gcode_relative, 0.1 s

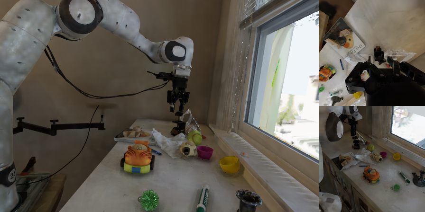R 630 276 126, -3 0 -100, 87 50 -3, 65. Camera 329 -562 266, 24 96 -14, 97 -23 8

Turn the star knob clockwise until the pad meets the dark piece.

G91 G1 X0.4 Y0.0 Z-0.2 A0.0 B0.1 C10.5 S64.9
